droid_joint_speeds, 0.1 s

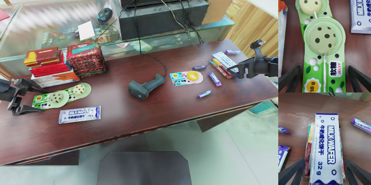R joints -24 54 26 -70 -53 28 35, 614 -424 41, 63 31 -71, 45 -89 1, 73. L joints 31 -67 -46 68 1 -70 24, 455 441 14, 12 -60 -79, -98 -18 -2, 87. Torso joints 100. Base. Camera 218 28 483, 51 0 -86, 0 -100 0

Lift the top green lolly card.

[0.00, 0.00, 0.00, 0.00, 0.00, 0.00, 0.00, 0.27, -0.04, -0.02, 0.01, 0.03, 0.04, 0.08, -0.02, 0.18, 0.000, 0.000, 0.000, 0.00]
